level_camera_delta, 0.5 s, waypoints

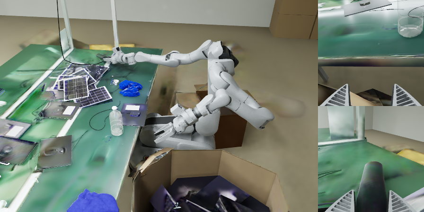R -445 1017 2210, -69 30 66, 68 -3 73, 47. L -9 981 1139, -81 57 -11, -2 16 99, 61. Camera 1037, 0 56 83, 100 0 0

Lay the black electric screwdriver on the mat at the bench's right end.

R503486500500501502474 L500500500500500500501
